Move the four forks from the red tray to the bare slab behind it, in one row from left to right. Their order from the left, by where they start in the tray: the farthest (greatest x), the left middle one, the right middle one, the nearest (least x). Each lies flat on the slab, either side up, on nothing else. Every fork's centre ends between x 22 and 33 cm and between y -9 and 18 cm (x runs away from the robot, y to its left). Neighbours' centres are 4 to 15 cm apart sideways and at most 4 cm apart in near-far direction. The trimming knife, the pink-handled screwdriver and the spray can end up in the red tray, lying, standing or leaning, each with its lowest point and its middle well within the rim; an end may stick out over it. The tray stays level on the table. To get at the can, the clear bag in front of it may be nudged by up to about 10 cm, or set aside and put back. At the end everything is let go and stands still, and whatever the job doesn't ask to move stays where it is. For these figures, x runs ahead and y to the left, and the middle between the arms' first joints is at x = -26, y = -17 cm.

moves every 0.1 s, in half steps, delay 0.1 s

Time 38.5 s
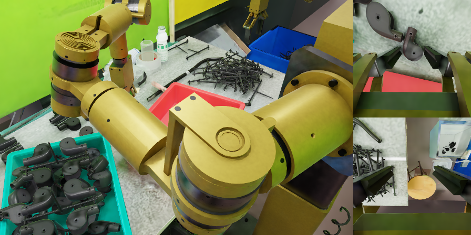C543 R583650538500600498564501577092e633598546 L460667427500600500518500598057e456565361

L499470502
L501468503
L501480503
L499494502
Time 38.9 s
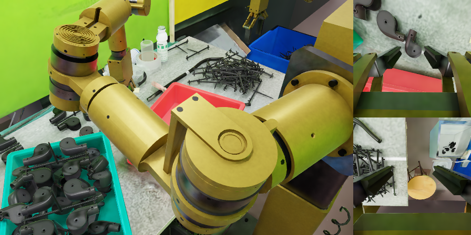C543 R583650538500600498564501577092e633598546 L460661427500600500518500598057e456562360

hold
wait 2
L514488499503506499500e496490495
L549456496504520498500e496466488
L581424485503536499500e502444485
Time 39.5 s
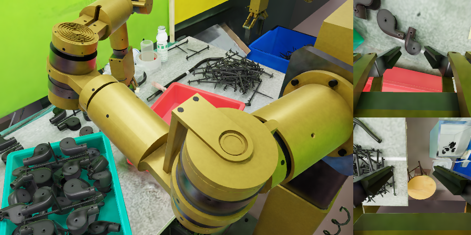C543 R583650538500600498564501577092e633598546 L463659426501600501522499598057e456560360

L591408473503544502500e503430479
L579418465503540502500e503434476
L549444473503526502500e501454482
L516476489501510503500e501480491
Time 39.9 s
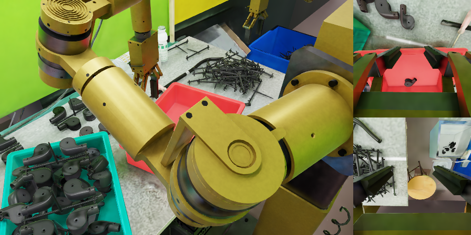C543 R583650538500600498564501577092e633598546 L480644421501600502548498588057e456549356

L501494498
hold
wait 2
L518508497500508500500e502504504
L568530484499526502500e511512516
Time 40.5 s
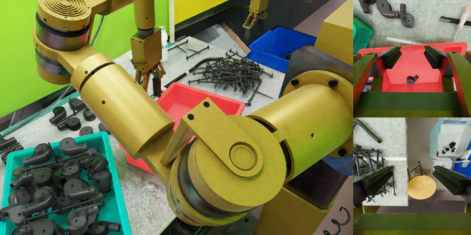C543 R583650538500600498564501577092e633598546 L482642419500600502551498586057e458548357

L623554462495546504500e524524533
L661566437496560502500e536532545
L667564423497564498500e537536543
L641550419497556498500e536532538
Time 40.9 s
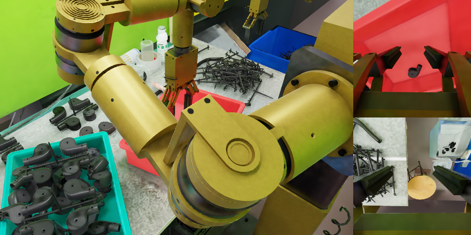C543 R583650538500600498564501577092e633598546 L511654408499600500580500560057e462551362

L589528444499536497500e525522524
L539512474499516497500e510510511
L509504493
hold
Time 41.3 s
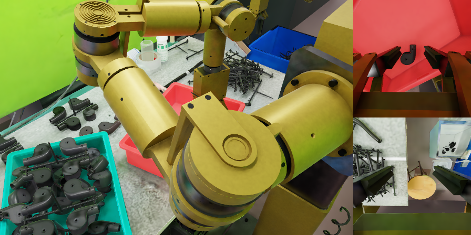C543 R583650538500600498564501577092e633598546 L522657401500600500589500546057e466555366

hold
hold
L500508500500502500478
L501514498500504500478
L502516497500504500486
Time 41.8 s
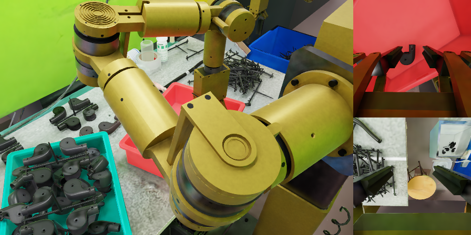C543 R583650538500600498564501577092e633598546 L523658401501600500589499546042e466555366

L501514498
L501514498
L501512498
L500510500
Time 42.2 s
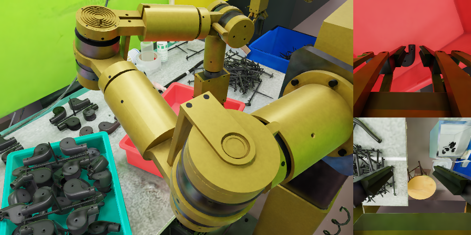C543 R583650538500600498564501577092e633598546 L523661401501600500590499544034e465557367

L500510500
L500510500
L501508498
L501508498
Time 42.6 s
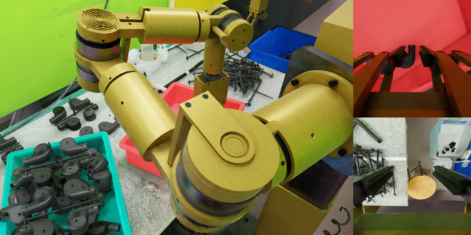C543 R583650538500600498564501577092e633598546 L523663401501600500590499544034e465559367

L500506500e500518504
L500506500e498518503
L504506498
L500506500
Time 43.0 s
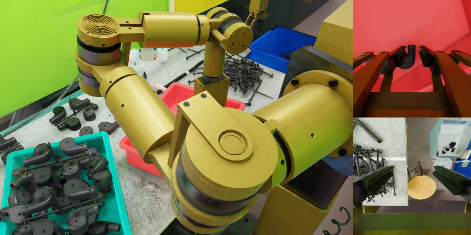C543 R583650538500600498564501577092e633598546 L523664401501600500590499544034e465561367

L500506500
L500504500
L500504500
L498506499
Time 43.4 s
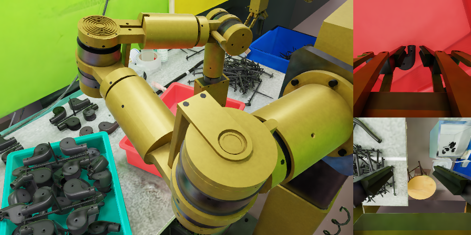C543 R583650538500600498564501577092e633598546 L523665401501600500590499544034e465562368

L500506500
L501504498
L501504498
L500506500e501516503
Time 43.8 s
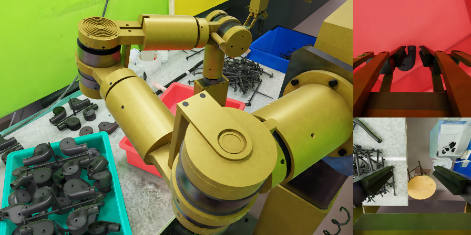C543 R583650538500600498564501577092e633598546 L523666401501600500590499544034e465563368

Le501516503
hold
hold
hold
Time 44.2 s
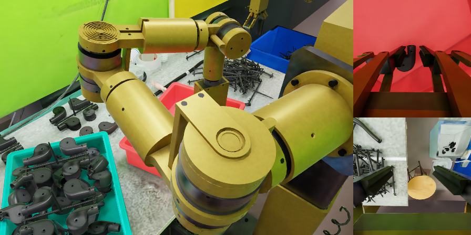C543 R583650538500600498564501577092e633598546 L523667401501600500590499544034e465564368

hold
L500500500500500500466
L500500500500500500466
L500500500500500500478
L500500500500500500481
